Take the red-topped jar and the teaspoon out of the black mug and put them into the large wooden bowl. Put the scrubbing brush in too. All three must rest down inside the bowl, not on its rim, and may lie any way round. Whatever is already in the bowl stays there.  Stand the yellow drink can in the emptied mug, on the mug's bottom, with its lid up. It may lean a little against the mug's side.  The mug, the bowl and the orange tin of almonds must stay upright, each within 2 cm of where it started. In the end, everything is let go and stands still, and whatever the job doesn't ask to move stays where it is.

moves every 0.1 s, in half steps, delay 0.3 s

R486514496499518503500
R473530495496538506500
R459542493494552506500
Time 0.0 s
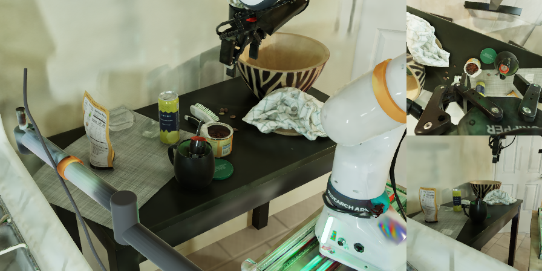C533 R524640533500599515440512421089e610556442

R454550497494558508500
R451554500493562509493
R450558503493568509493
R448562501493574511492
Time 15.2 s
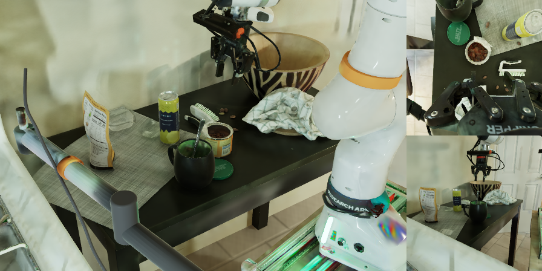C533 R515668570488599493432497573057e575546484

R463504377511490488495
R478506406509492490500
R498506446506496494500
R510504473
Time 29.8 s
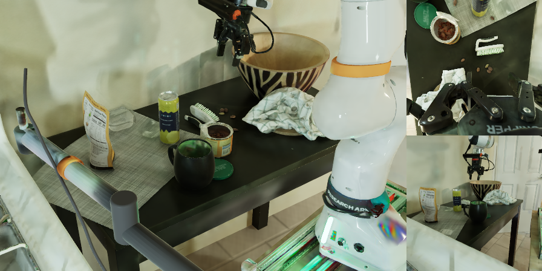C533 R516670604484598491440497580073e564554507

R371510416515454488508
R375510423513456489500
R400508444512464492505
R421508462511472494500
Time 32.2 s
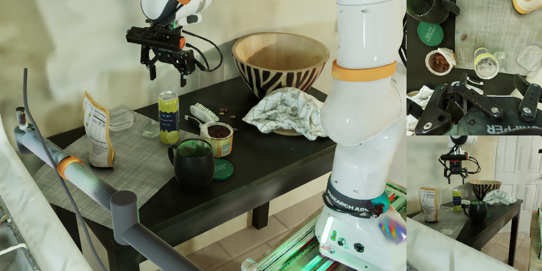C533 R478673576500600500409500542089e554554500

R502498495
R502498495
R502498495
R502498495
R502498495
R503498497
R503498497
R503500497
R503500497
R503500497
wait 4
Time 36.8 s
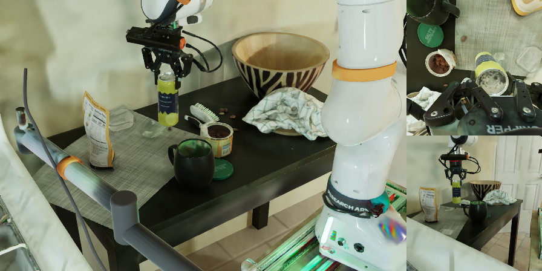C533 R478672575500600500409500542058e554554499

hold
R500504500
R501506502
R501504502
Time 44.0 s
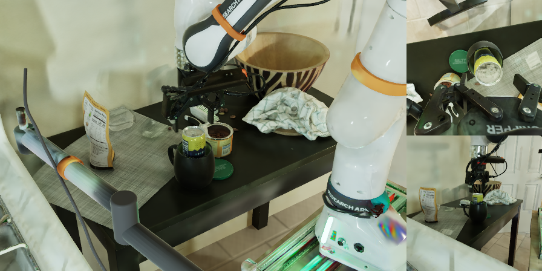C533 R496676527498600502410499457088e579544473

R510510674495480491500
R508518681495478491500
R507524682495478491500
R506534680495478491500
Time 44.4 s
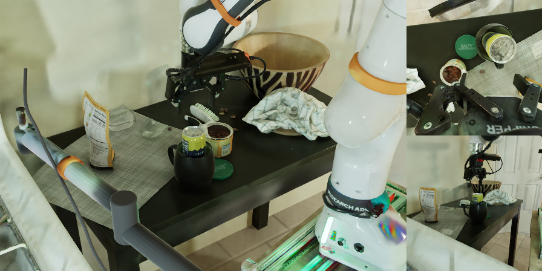C533 R497673542496600502412498453088e576545477

R505544678495478491500
R503564673493478492500
R503580666493478492500
R503602647493478492500
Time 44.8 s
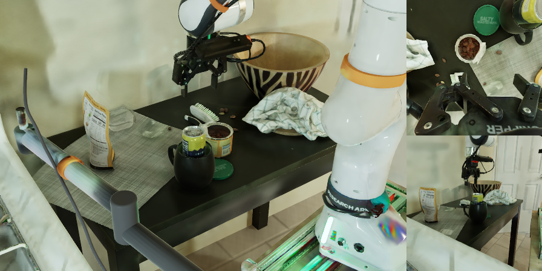C533 R499674568497600503416499445088e568547489

R501616631494478494500
R499610600494482496500
R495598578497484497500
R491566554497488499500
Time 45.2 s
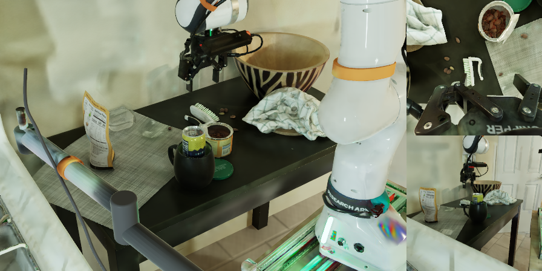C533 R502685591499600502422500438088e557555505

R488538534497492499500
R487518524498494501500
R490510519
R492510513
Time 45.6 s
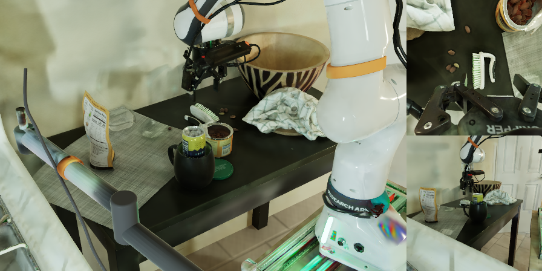C533 R502696598500600500425500434088e552562514

R495512510
R497512510
R500510506
R501506504
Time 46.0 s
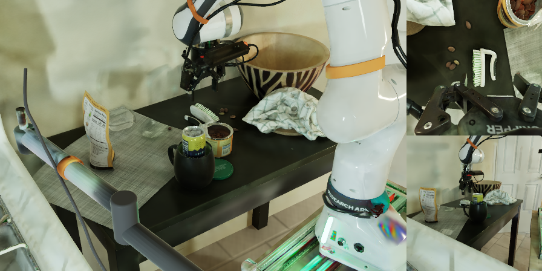C533 R501696600499600501425500434088e551563515

hold
R501498496
R501496496
R501496496
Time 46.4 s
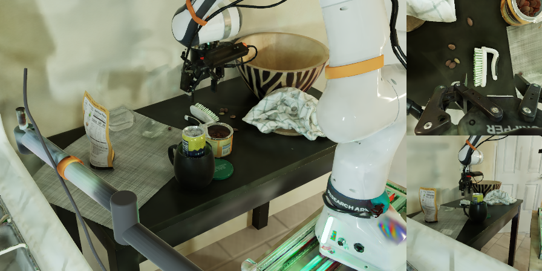C533 R501698602499600500426500433088e550565516

R501496496
R501498496
R501498497
R501498497
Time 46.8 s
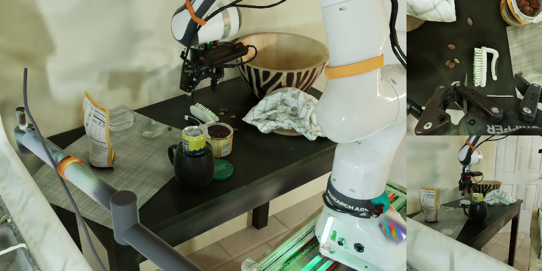C533 R501698601500600500426500432088e550565517

R501496497
R501498497
R501498497
R501498497
R501498497
R501498497
R501498497
R503498497
R503498497
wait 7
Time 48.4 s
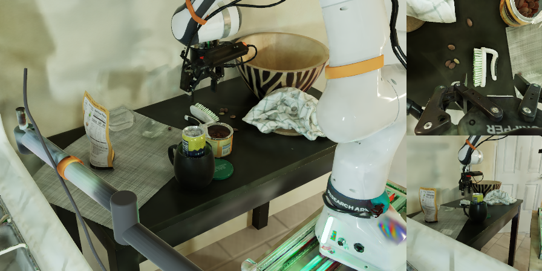C533 R501697601500600499426499432088e550565516

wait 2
R497520503
R496540501
R495566504
R492586507
R489592512
R490588514
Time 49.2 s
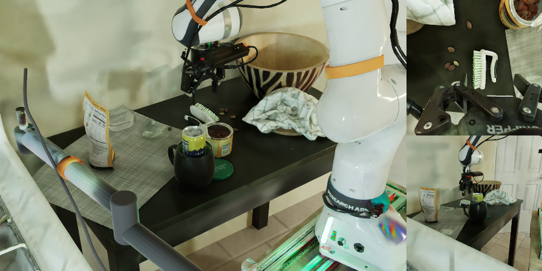C533 R502699600500600499426499433088e550565517

R489576517
R488564519
R486546522
R485532524
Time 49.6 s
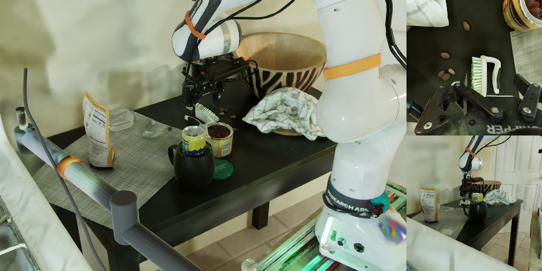C533 R502709598501600498426499433088e547569520

R485520524
R485516524
R485514524505500502460
R486516522505500502460
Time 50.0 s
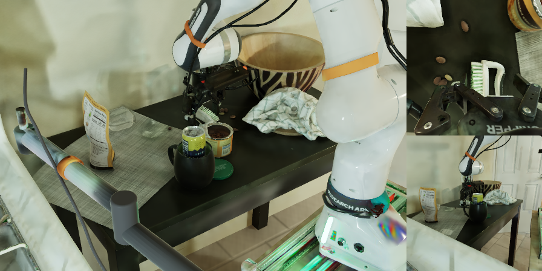C533 R503715598501600498426499433088e546572522

R488516519503500501460
R491514512502500499460
R494488508500500500460
R497462503500500500460
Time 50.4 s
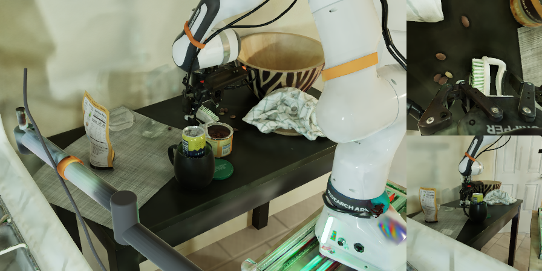C533 R501715600500600499426500433072e546573523

R500442500500500500460
R504426494499500498460
R508408487
R513396483
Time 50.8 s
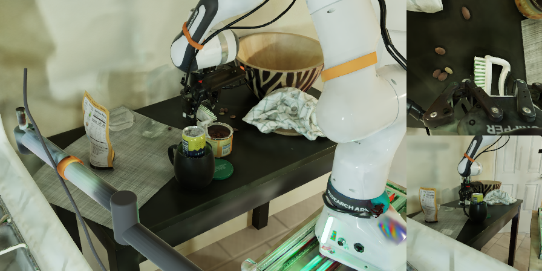C533 R500715602499600501426500433061e545574523

R516374480496500495490
R520358478496500495490
R524370477495500493490
R528390477497500492490
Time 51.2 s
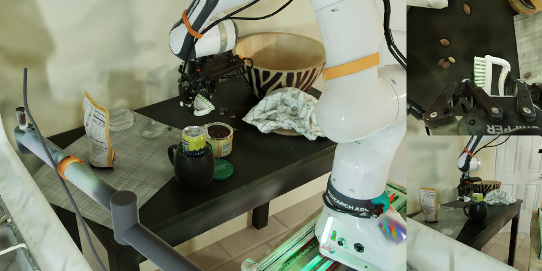C533 R498704604497600501426499433061e548569520

R528430477497500492490
R528462477497500492490
R528482477497500491490
R528490477497500491490
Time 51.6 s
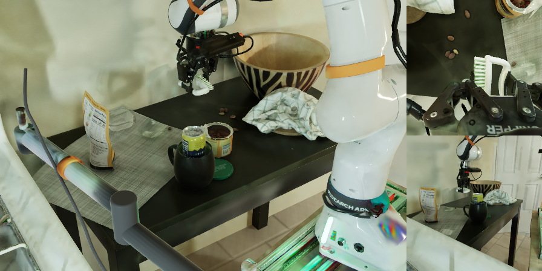C533 R497689604496600501426498433061e551563515

R528490477497502491490
R527488480497502492490
R523488481498500494490
R516486484
